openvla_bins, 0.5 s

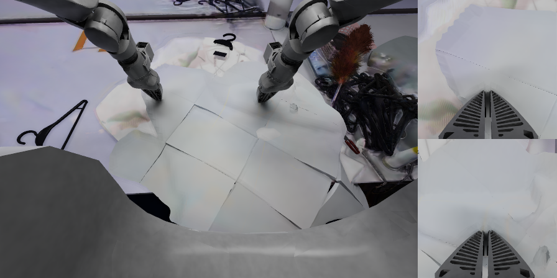R 212 -157 678, -2 26 97, 98 -19 7, 7. L -213 -175 709, 6 25 97, 99 13 -9, 9. Base. Head 0 60. Camera 653, -1 -51 -86

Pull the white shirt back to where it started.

128 128 128 128 128 128 17 128 127 127 128 128 128 20 128 128 128 128 128
